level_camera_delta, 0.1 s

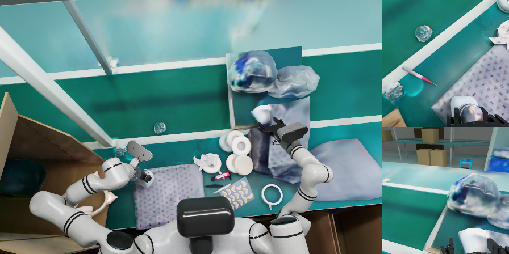R 313 1054 392, -28 59 76, 94 0 34, 64. L -204 1123 193, 10 99 14, 82 -1 -57, 40. Camera 1272, -1 94 34, 100 1 0

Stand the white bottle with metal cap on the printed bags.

L493505498501500500460
